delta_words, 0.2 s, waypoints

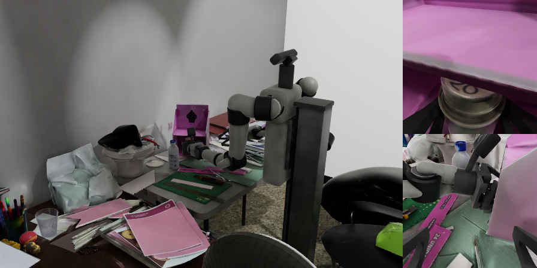R 108 741 1927, -96 26 -11, -12 0 99, 89. L -65 800 2002, -19 23 96, 98 0 19, 53. Camera 871, 0 34 94, 100 0 0

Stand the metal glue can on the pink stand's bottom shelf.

R right 0 L down 3 away 5 tipaway 0 close 41
